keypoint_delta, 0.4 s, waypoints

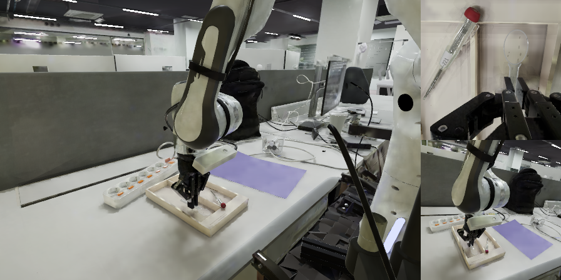R -51 373 557, 2 100 0, -65 2 -76, 11. Camera 407, 0 31 95, 100 0 0

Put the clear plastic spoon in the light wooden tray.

R493512504488501488502499505
